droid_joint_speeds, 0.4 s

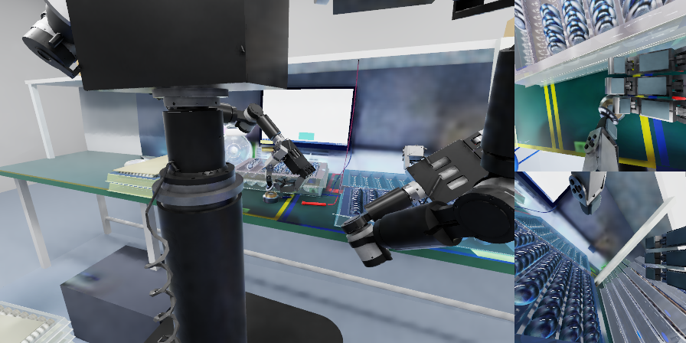R joints 96 -73 -123 -50 86 -127 -10, 344 -467 205, 94 -1 -35, 1 100 0, 114, tips -112 -40 144, -162 -174 131, -137 -196 130, -109 -214 123. L joints -134 -88 -61 35 -59 -66 -104, 379 4 53, -4 70 -71, 52 -60 -61, 7, tips -110 72 126, -92 91 115, -61 99 114, -41 120 109. Camera -409 -269 353, 88 38 -28, 39 -92 -1

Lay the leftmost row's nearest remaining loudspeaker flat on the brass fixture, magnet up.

[0.00, 0.00, 0.00, 0.00, 0.00, 0.00, 0.00, 0.00, 0.000, 0.000, 0.000, 0.000, 0.000, 0.000, 0.000, 0.000, 0.000, 0.000, 0.000, 0.000, -0.01, -0.02, -0.03, -0.10, 0.00, 0.04, 0.08, 0.95, 0.000, 0.000, 0.000, 0.000, 0.000, 0.000, 0.000, 0.000, 0.000, 0.000, 0.000, 0.000]
